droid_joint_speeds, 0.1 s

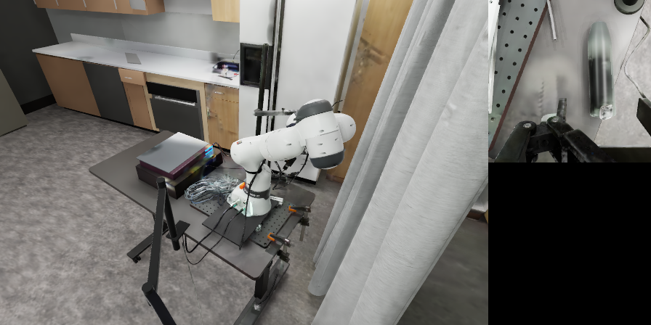R joints -34 55 95 -162 -45 120 91, 273 1 112, -22 36 -91, 93 36 -9, 72. Camera -800 -475 956, 67 47 -58, 57 -82 0

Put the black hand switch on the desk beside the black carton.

[0.10, -0.03, -0.10, 0.00, -0.05, 0.10, 0.07, 0.18]
